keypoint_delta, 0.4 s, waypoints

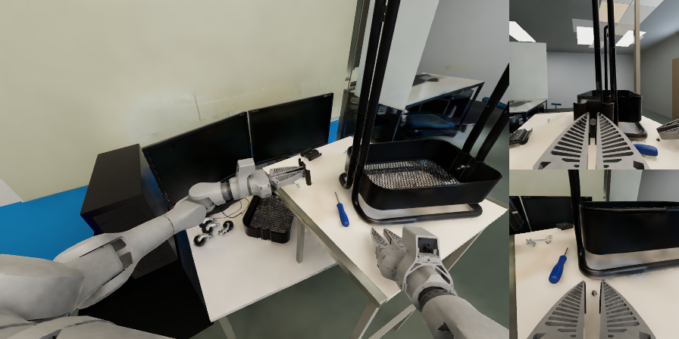R 310 517 371, 15 43 89, 99 0 -17, 25. L 115 418 560, 98 -7 20, 20 2 -98, 10. Base. Head 13 36. Camera 547, -5 58 82, 100 9 0

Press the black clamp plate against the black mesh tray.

R501501501504501499495500500 L535505500500503494505503484 B500500500
